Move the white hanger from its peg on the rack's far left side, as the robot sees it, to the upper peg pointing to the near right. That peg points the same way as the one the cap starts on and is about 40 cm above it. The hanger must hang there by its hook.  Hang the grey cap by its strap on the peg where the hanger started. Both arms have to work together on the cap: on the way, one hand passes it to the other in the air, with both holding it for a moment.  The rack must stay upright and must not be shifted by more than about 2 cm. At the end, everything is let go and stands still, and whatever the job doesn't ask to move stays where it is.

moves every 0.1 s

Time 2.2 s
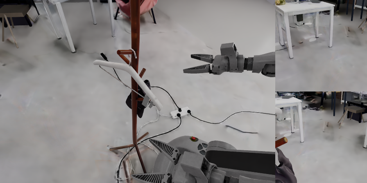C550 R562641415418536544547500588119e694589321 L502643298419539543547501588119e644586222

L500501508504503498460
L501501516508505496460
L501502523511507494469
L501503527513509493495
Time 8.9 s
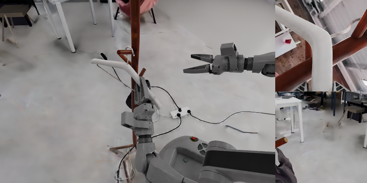C550 R562641415418536544547500588119e694589321 L501636382494466594549417474029e565634248

L478476474502500500490
L476475470502500499490
L476474469502500499490
L489478469501501499490
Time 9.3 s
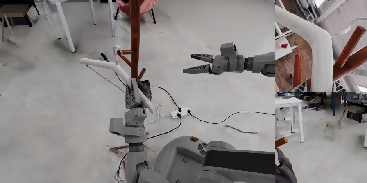C550 R562641415418536544547500588119e694589321 L493627371493464593548417471029e563632243

L503481470
L509488476500501499490
L518492480501501499490
L525493480500502500490
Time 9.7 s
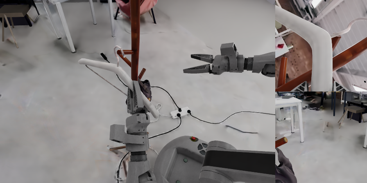C550 R562641415418536544547500588119e694589321 L497620360494462592547417469029e568630236

L530493479500502500490
L521496486
L522496486500502499490
L526493481
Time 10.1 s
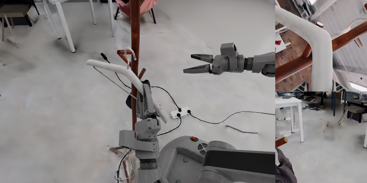C550 R562641415418536544547500588119e694589321 L506617353496462592546417468029e576628229

L531492479500502499490
L522496486
L521496486500502499490
L526493482
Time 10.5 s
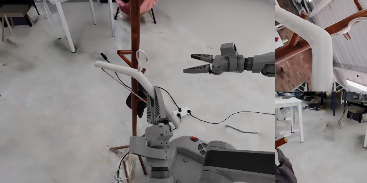C550 R562641415418536544547500588119e694589321 L515614347498461592545417467029e584624223

L531492479500502500490
L522495486
L521495486500502499490
L526493482
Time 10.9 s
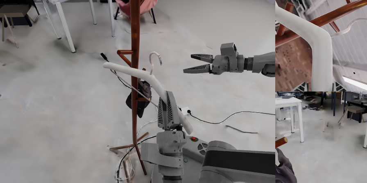C550 R562641415418536544547500588119e694589321 L525611340500461592544417465029e591620218

L530492480500502499490
L520495486
L521495486500502499490
L526493482
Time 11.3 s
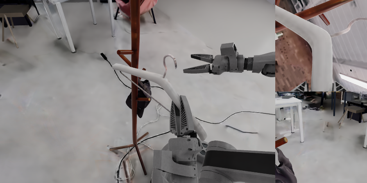C550 R562641415418536544547500588119e694589321 L535608333502461592543417464029e599614212

L530492480500502499490
L520495486e510480486
L521493490500503500490e504480485
L528487490500506500490
